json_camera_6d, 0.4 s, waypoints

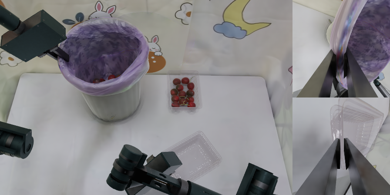R 72 229 862, 49 14 86, 70 -65 -29, 6. L -250 -119 834, 47 37 80, 87 -36 -34, 8. Camera 942, 0 -50 -87
{"right": {"position": [0.072, 0.229, 0.862], "rotation": [-0.521, -0.744, 0.418, 0.702, -0.652, -0.286], "gripper": 0.006}, "left": {"position": [-0.250, -0.119, 0.834], "rotation": [-0.165, -0.855, 0.491, 0.867, -0.363, -0.341], "gripper": 0.008}}

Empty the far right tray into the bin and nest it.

{"right": {"position": [0.072, 0.231, 0.866], "rotation": [-0.521, -0.743, 0.420, 0.700, -0.653, -0.288], "gripper": 0.004}, "left": {"position": [-0.249, -0.120, 0.834], "rotation": [-0.163, -0.857, 0.488, 0.870, -0.358, -0.339], "gripper": 0.003}}
